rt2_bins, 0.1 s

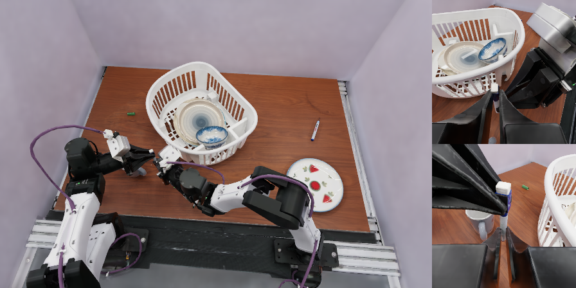R 230 197 139, 62 79 -1, 79 -62 0, 8. L 230 206 196, 52 -85 -9, -85 -51 -6, 11. Camera -122 -12 906, 49 2 -87, 7 -100 1

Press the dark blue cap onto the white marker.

0 128 128 128 128 128 128 255 128 128 128 128 128 128 255
